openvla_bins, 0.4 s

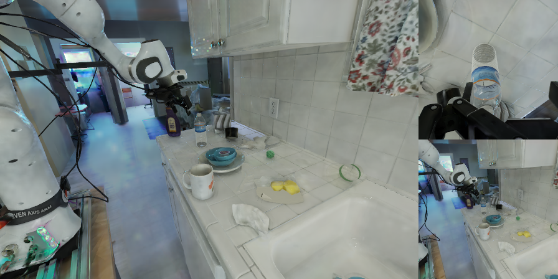R -133 -129 911, 27 71 65, -82 -18 54, 87. Camera 439, -7 -92 -39

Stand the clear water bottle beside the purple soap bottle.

141 134 135 126 132 130 254
